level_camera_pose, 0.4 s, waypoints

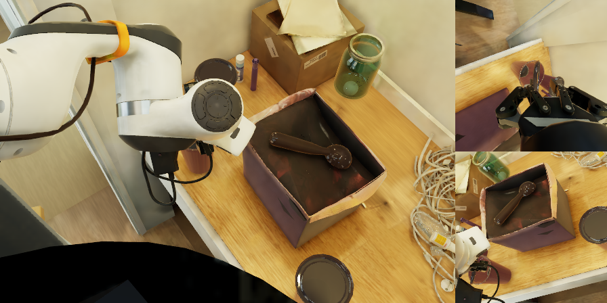R -68 750 503, -15 86 49, -24 -52 82, 48. Camera 958, 0 87 50, 100 0 0
R483687376485586549476448582048

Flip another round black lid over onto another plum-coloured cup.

R481687381495598519475480595048
